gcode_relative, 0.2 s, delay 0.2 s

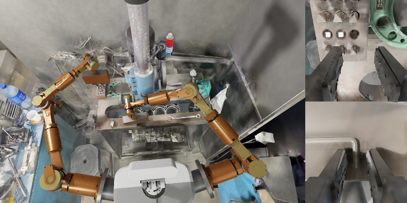R 367 65 20, 21 -11 -97, 7 -99 13, 15. L 614 312 115, 0 0 -100, -1 -100 0, 24. Camera -84 -1 1084, 49 -3 -87, -8 -100 -1

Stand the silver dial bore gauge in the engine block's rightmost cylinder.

T1 G91 G1 X-1.6 Y-0.6 Z9.5 A1.8 B-0.1 C0.0 S22.9
T2 G91 G1 X0.0 Y0.0 Z0.0 A0.0 B0.0 C0.0 S24.3
